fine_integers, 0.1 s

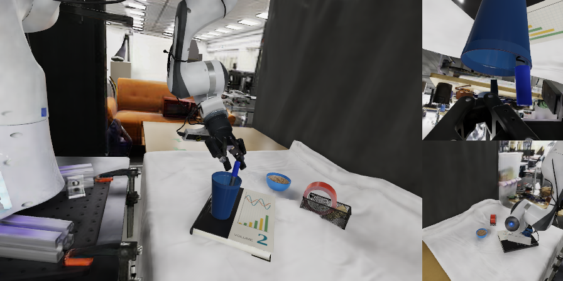R 478 82 174, 20 -76 -61, 93 34 -12, 55. Camera 207 -447 429, 32 90 -30, 95 -29 14
47849,8158,17428,12969,19649,-7718,5540

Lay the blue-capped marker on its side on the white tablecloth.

47845,8299,17237,13017,19785,-7539,5531
